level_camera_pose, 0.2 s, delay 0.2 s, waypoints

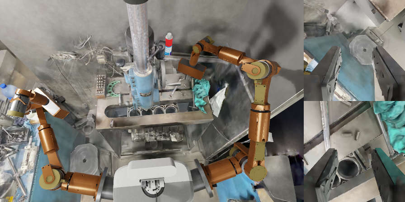R 228 893 671, 3 100 9, 88 1 -47, 26. L -480 780 399, -3 96 26, 76 20 -62, 23. Camera 1084, -1 87 49, 100 1 0
R557723418503600509588501453026 L380695350497596526576520438023

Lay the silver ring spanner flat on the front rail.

R540753421502600503587500450026 L380695350496596527577520439023
